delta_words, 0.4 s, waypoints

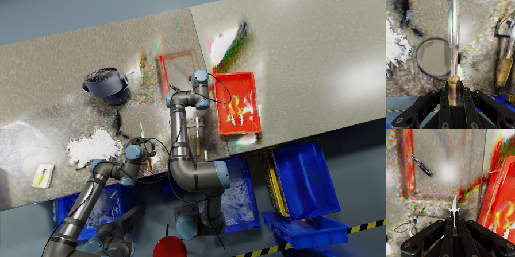R 37 1213 425, -1 100 -1, 97 1 24, 6. L -281 1228 51, 0 100 0, 98 0 22, 29. Camera 1340, 0 98 18, 100 0 0

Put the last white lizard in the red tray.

R right 127 up 9 away 3 tipaway 0 close 5 L right 35 away 8 close 29
